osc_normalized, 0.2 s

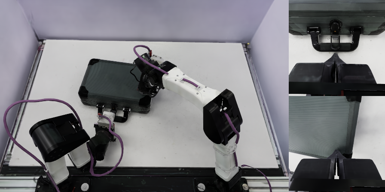R 375 2 116, 47 17 -86, -14 -95 -27, 0. L 263 142 22, 95 -16 -28, -17 -99 0, 0. Camera -164 9 954, 52 -1 -85, 0 -100 1

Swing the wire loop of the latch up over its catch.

[0.001, -0.001, 0.003, 0.005, -0.003, -0.002, 1.00, 0.033, 0.001, 0.001, 0.004, 0.005, -0.001, 1.00]
